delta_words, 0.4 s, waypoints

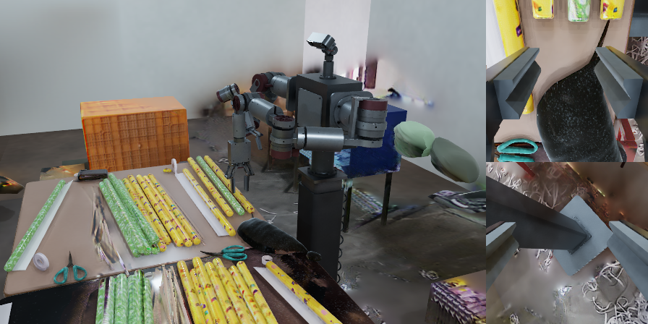R 51 728 2136, 26 79 -55, -84 46 27, 69. L -13 723 1665, 1 100 -1, 94 -1 34, 43. Camera 855, 0 34 94, 100 0 0

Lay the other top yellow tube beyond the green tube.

R left 1 near 1 tipright 1 open 1 L right 16 up 22 near 16 tipleft 1 open 1
